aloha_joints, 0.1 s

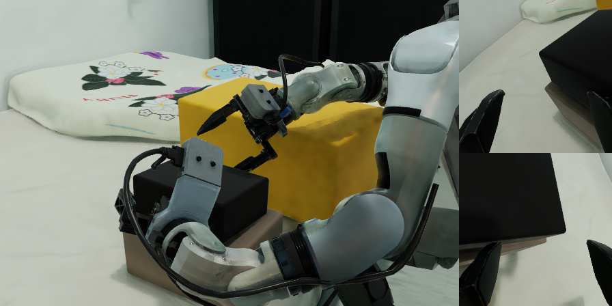R joints -77 -17 60 -1 9 41 12, 308 154 616, 48 75 -46, 79 -14 60, 78. L joints -18 36 40 40 -17 -44 -66, 270 323 614, 90 -41 -10, -41 -78 -48, 77. Camera -176 682 941, 60 -69 -42, -76 -65 -2
[-0.306, 0.627, 0.702, 0.692, -0.304, -0.762, -1.149, 0.99, -1.338, -0.289, 1.044, -0.023, 0.149, 0.724, 0.205, 1.00]

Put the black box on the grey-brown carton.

[-0.288, 0.629, 0.702, 0.693, -0.300, -0.766, -1.169, 1.00, -1.344, -0.283, 1.052, -0.027, 0.153, 0.731, 0.216, 1.00]
